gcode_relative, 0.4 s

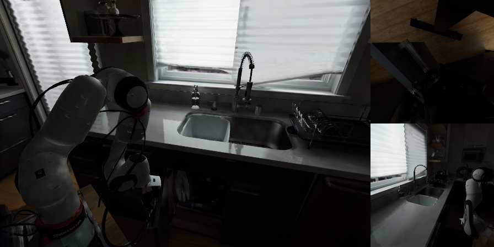R 295 14 -254, 0 1 -100, -26 97 0, 1. Camera 26 -581 568, 60 66 -46, 74 -68 0

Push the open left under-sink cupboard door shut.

G91 G1 X14.3 Y-17.5 Z0.4 A0.5 B-1.0 C0.2 S0.2
